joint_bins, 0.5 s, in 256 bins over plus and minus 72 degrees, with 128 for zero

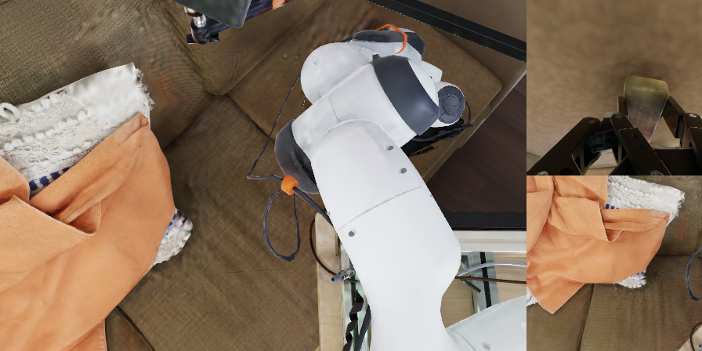R joints -64 87 -32 -84 131 145 -122, 643 -52 184, 48 19 -86, -43 90 -4, 39. Camera -24 213 1424, 36 1 -93, 1 -100 0

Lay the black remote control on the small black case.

128 128 128 128 128 128 128 191
